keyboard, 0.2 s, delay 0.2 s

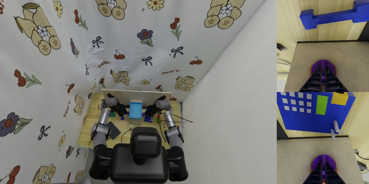R 93 1318 546, -47 88 2, -5 0 -100, 7. L -85 1320 554, 47 88 -2, 5 0 100, 7. Camera 1413, 2 85 52, 100 -2 0

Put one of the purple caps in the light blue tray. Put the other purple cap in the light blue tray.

R> d2 r46 s1 x7 L> a2 r44 s1 x7
